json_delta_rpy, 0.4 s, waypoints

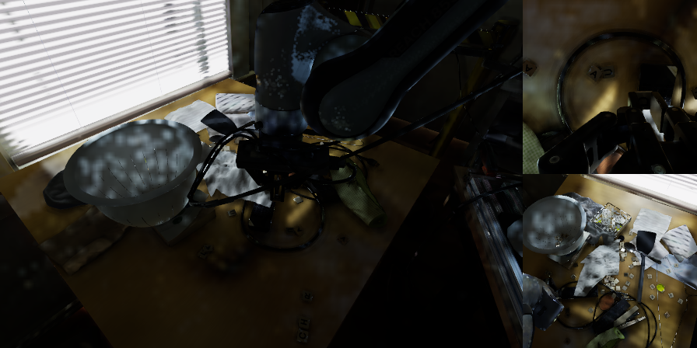R 546 65 118, -1 -1 -100, 99 13 -1, 17. Camera 479 479 542, 18 -73 -66, -97 -25 1

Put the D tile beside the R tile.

{"arm": {"position": {"x": -82.8, "y": 99.7, "z": -19.7}, "rotation": {"roll": 0.7, "pitch": -0.3, "yaw": -7.8}, "grip": 0.00}}
